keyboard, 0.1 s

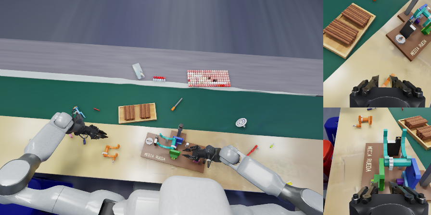R 149 1139 249, -68 71 18, 25 -1 97, 27. L -335 1092 346, 58 81 4, 49 -31 -82, 27. Camera 1256, 1 90 45, 100 -1 0

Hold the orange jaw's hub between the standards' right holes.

R> a4 r7 w4
